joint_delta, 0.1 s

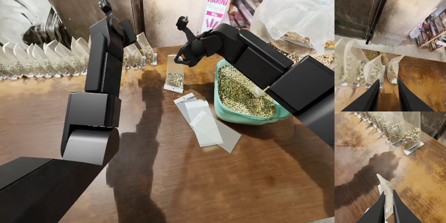R joints -50 22 54 -74 -59 17 53, 657 -19 135, 31 63 -72, 83 -54 -12, 10. L joints 36 0 -4 76 21 19 -59, 750 166 156, 76 -17 -63, 12 -91 40, 29. Torso joints 69. Base. Camera 218 26 517, 50 -1 -87, -1 -100 1

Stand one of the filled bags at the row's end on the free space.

R500500500500500500500496 L501528499461490519543501 B500500500
